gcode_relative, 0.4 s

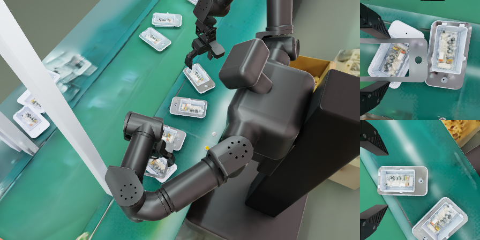R 331 -314 118, 5 -3 -100, 53 85 0, 107. L 284 217 61, -4 2 -100, -98 -20 4, 94. Camera -8 586 1219, 23 -45 -86, -90 -44 -1

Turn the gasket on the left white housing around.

T1 G91 G1 X0.0 Y0.0 Z0.0 A0.0 B0.0 C0.0 S107.4
T2 G91 G1 X-2.1 Y-3.2 Z-0.2 A-0.5 B-0.7 C29.0 S87.8
